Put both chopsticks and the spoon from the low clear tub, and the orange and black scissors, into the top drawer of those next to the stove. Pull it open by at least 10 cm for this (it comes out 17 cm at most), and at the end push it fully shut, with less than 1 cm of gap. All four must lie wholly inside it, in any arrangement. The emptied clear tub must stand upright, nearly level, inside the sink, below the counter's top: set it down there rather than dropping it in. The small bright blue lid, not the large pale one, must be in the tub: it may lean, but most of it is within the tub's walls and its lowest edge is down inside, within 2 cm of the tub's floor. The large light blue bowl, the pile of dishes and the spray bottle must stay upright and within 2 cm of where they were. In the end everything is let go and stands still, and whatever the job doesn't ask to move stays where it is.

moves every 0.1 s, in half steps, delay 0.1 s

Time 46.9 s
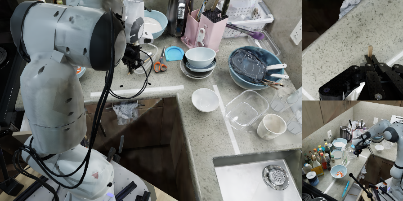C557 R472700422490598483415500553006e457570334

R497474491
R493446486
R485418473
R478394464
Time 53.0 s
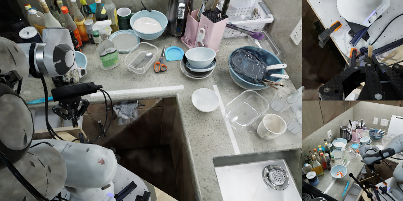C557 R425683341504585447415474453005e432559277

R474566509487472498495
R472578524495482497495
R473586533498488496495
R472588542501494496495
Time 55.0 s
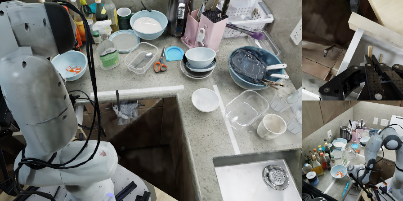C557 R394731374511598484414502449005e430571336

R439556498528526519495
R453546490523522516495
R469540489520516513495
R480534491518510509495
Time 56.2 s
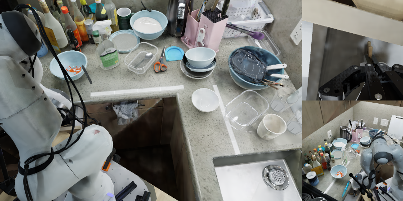C557 R382747376498600508407501462005e407583341

R500504493
R497500493502502504519
R494498494502502504519
R496496495502502504517
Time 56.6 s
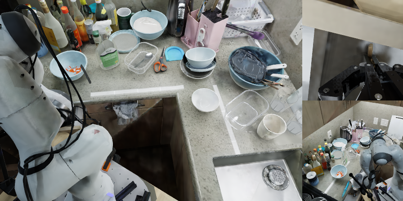C557 R383748376497600508407500463012e406584341

R496496495502502501508
R497496493
R498496492
R502496494
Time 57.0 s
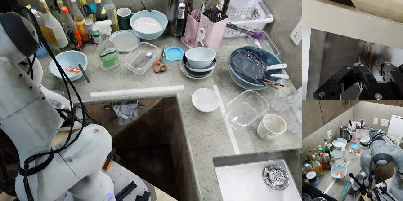C557 R382748376497600509407500463024e405584341

R503498495
R505498496
R504498498
hold
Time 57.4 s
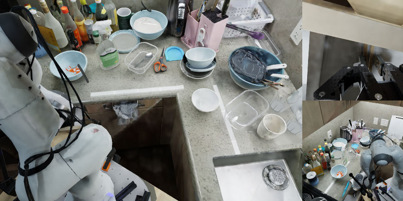C557 R382748375497600509407500464024e404584340

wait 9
R498496499
R498496499
hold
hold
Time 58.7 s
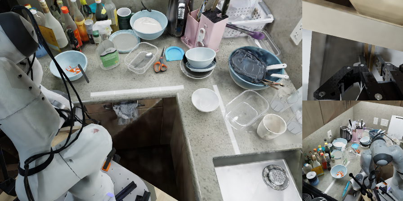C557 R382748375497600509407500464024e405584340

hold
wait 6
R506452499494504498500
R509408497491508496500
R513406502491508496500
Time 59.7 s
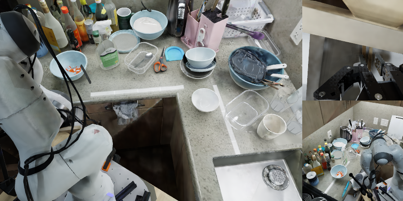C557 R381747374497600506406499465024e408582340

R531376511492508494500
R543364505490512493500
R559356506489516495500
R575354510491520496500
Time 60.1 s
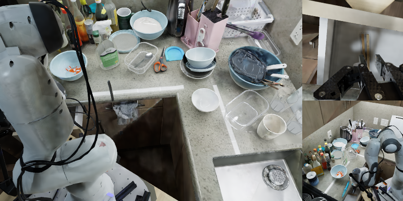C557 R384730377499600501404499472024e426570333

R590358517492522497500
R595362520495522497500
R589378526494522498500
R581394533496520499500
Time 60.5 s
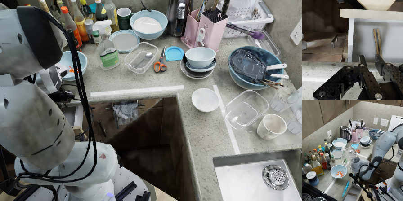C557 R398709381501600496401501485024e433560312

R571420538496518502507
R564440545494518506507
R558458553494518508500
R555470558494516508500
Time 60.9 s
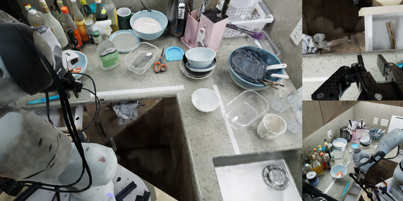C557 R412697386503600495400503495032e434558300

R553480564493516510500
R554488567492514509500
R555496573492514509500
R557502577493514507500
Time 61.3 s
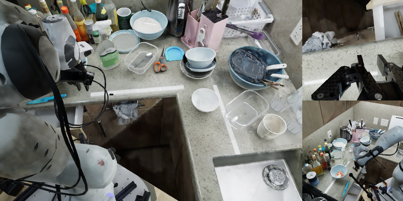C557 R423693393501600493400502506032e436558301

R557508579493512507500
R559510581491512506500
R561510582491512506500
R562510583491512506500
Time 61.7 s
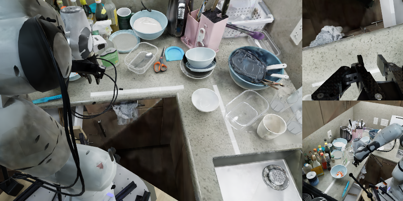C557 R434691401500600492401501514032e439559308

R562510583493514507500
R562510583493514507500
R564512584493514507500
R564512584492514504500
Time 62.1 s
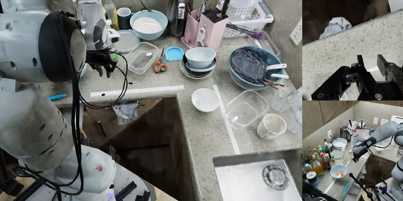C557 R446690410498599490403500523032e443561316

R566514585492514504500
R566514585492514504500
R566516585492516504500
R567516586492516504500
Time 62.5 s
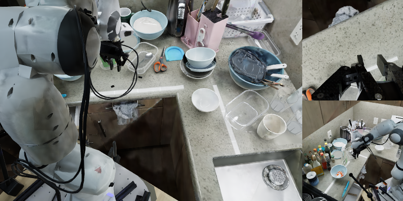C557 R457689418496599488405500530032e448563323

R567518586492516504500
R568518589492516504500
R544520571493512503500
R540522566493512503500
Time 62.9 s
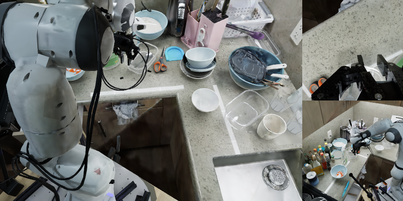C557 R468688427494599486407500537032e453567331

R535522562493512503500
R535520559495510504500
R526520551496508502500
R522522546496506502500
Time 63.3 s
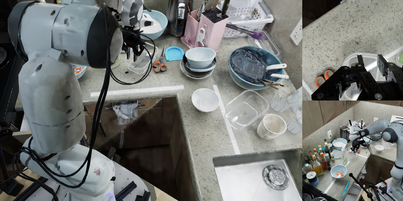C557 R476688434493599485409500542032e456571336

R517522543496506502500
R517522540496506502500
R515522539496506502500
R513522535496506502500
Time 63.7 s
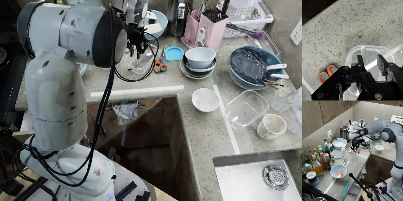C557 R479688436492599485410500544032e458573339

R511522534496504502500
R509522533496504502500
R509522533496504502500
R506524531
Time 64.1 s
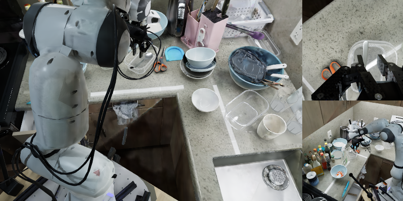C557 R482688438492598484411500546032e459575341

R501524527
R496524524
R494524520
R494524520
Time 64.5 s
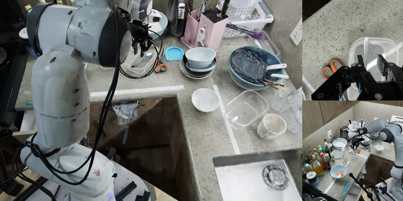C557 R482688439491598484412500547032e460576342

R493522517
R493516514
R496508509
R498500503
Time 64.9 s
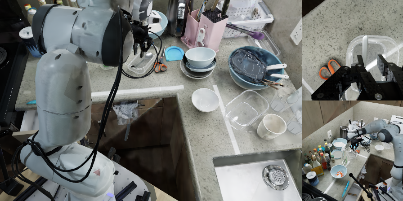C557 R482691442491598483412500547032e460579345

R500494500
R499494497
R498496496
R496496495
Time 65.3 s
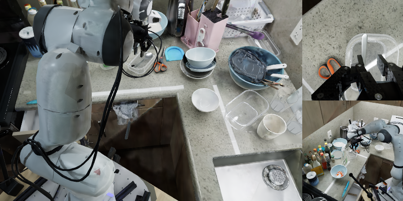C557 R482691442491598483412500547032e460579346

R496498495
R496498495
R496498495
R496498495
R499498494
R499498494
R499498494
R497528491
R493558488
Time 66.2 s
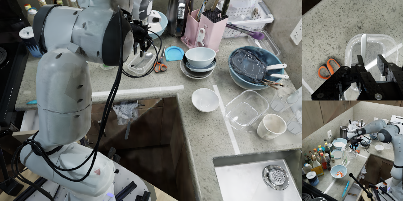C557 R482691442491598483412500547032e460579346

R494568491
R496572495
R498568499
R499556504
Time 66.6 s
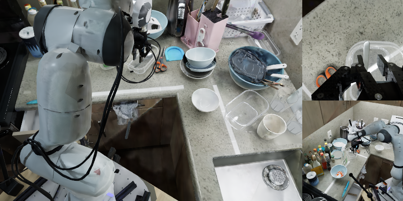C557 R480698439490598481412500547032e460580346

R502542508
R502534511
R502528511
R502528511
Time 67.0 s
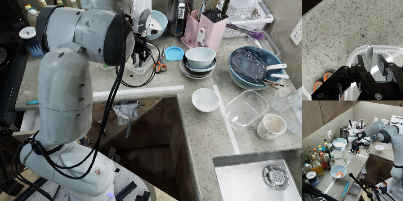C557 R480703437490598481412500547032e460581347

R502530511
R502528511
R502526511
R502526511
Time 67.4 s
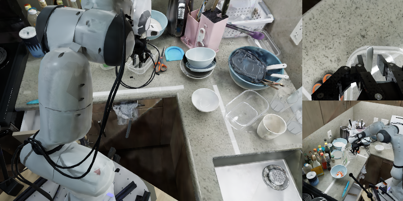C557 R480704437490598482412500547032e460581347

R502526508
R503526509504498498469
R503524509503498499469
R504522512503498499472
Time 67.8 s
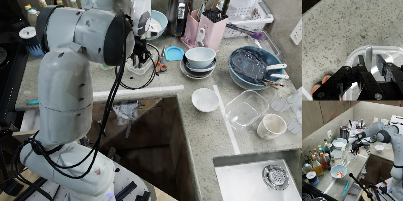C557 R479705436490598482412500547023e460581347

R504518515504498498482
R504518515504498498488
R504518515504498498488
R506516513504498498488
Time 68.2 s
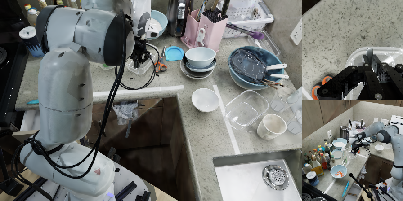C557 R479706437490598482412500547012e460581347

R505516511
R504516508
R503516507
R504516505
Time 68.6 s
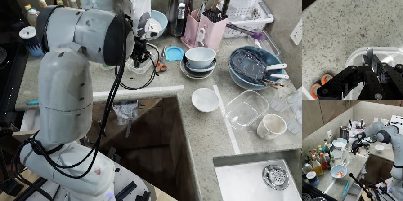C557 R479706437491598483412500547012e460581347

R501488498
R497462493
R492432480
R485406466
R474384442
R463372419
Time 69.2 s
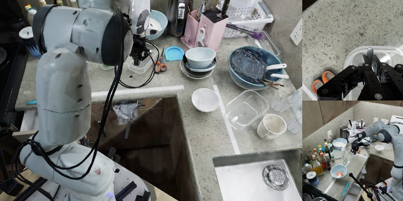C557 R479699437492598485412500547012e459577343

R465398426
R471430439
R478460457
R485478468
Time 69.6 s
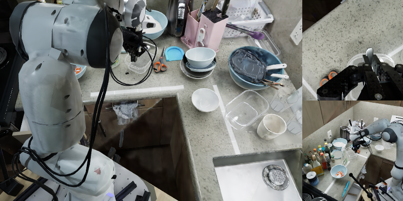C557 R476689431493599485411500546012e456571336

R487484477
R489482481
R490480483
R493480488
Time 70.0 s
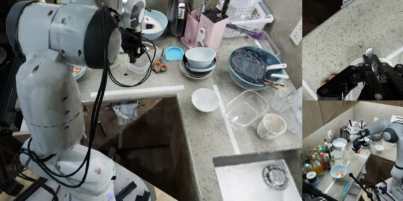C557 R475688429492598484411500546012e455570334

R497486493
R501494496
hold
R502506501
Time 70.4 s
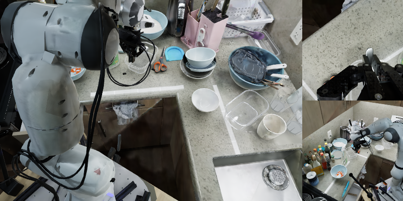C557 R474686428491598483411500547012e454569333

R501506503
R501504506
R501502506
R501502506
R501502506
R501502506
R501502506
R486498481498490503490
R472492455495480504490
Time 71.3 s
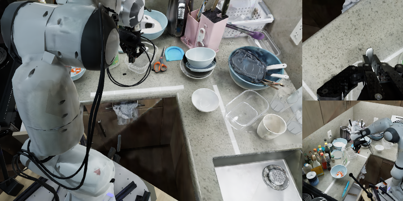C557 R474686427491598483411500546012e454568332

R460486430493470507490
R454478411493466507490
R452470403494466506490
R451466397494466506490
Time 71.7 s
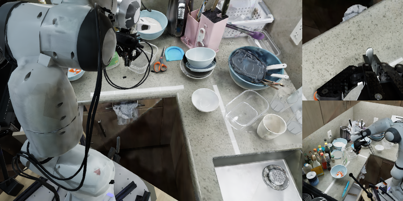C557 R469686421490597478406498534012e453567329

R453468394494466506490
R453472394494464506490
R453476394496464507490
R453480394496464507490
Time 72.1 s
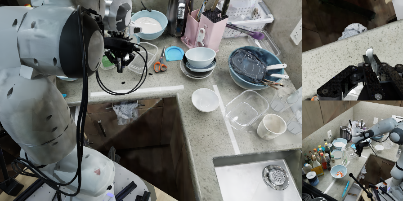C557 R461683408491596473402496517012e448563321

R452484396496464507490
R452484396494464506490
R451488397494464506490
R450488399496464507490
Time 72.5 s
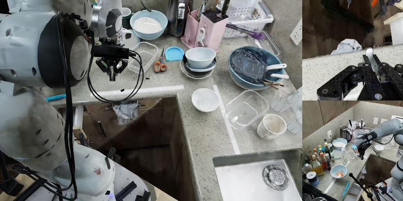C557 R454682395493594468400492500012e444560312

R451492400496464507490
R450494402496464507490
R449500403497464505490
R447502407497466505490
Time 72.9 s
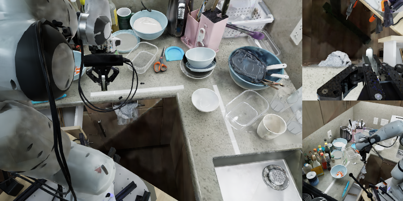C557 R447683382495593463402488482012e440558304

R446508408494470506490
R445510413491476503490
R443514416488480504490
R443518421486482503490
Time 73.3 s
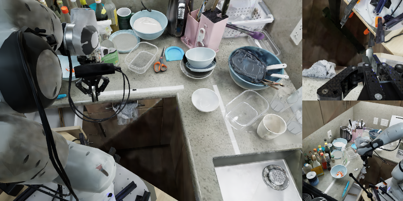C557 R438685370498591458406484469012e437557298

R442522425486482503490
R441524427486484503490
R441526429486484503490
R440528431486484503490
